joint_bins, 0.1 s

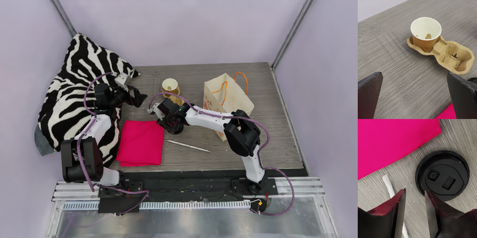R joints 53 117 90 -33 0 -8, 284 76 64, 28 40 -87, 87 -49 5, 26. L joints 4 83 49 19 41 7, 420 223 205, 77 -61 -20, -61 -79 5, 86. Camera -170 9 952, 50 2 -87, -1 -100 -3

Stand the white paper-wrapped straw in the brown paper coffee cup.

129 133 137 117 127 126 75 130 121 131 116 124 129 255
